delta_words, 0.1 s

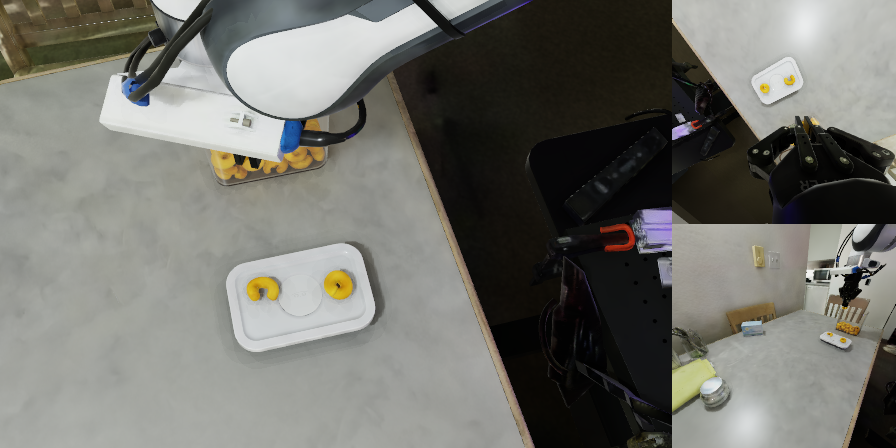R -85 605 378, 2 100 -4, -97 3 25, 11. Camera 819, 0 90 44, 100 0 0

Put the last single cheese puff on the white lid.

R right 1 near 36 tipaway 1 tipleft 1 close 1
